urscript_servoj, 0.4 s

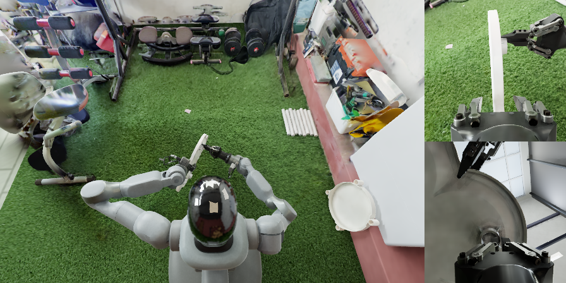R joints -34 63 -13 80 -36 37 7, 546 81 455, 39 89 21, 22 -32 92, 5. L joints -20 -24 62 -136 -117 36 -63, 438 152 442, 61 -12 -78, -41 -89 -19, 54. Camera -93 -9 1641, 49 2 -87, 2 -100 -1
servoj([-0.6019, 1.0977, -0.2307, 1.3979, -0.6322, 0.6492, 0.1209]) # right
rq_move(243) # right
servoj([-0.3532, -0.4151, 1.0792, -2.3718, -2.0467, 0.6215, -1.1079]) # left
rq_move(111) # left

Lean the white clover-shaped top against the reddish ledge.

servoj([-0.6003, 1.0997, -0.2261, 1.3992, -0.6320, 0.6500, 0.1308]) # right
rq_move(255) # right
servoj([-0.3554, -0.4123, 1.0791, -2.3667, -2.0531, 0.6285, -1.1013]) # left
rq_move(96) # left
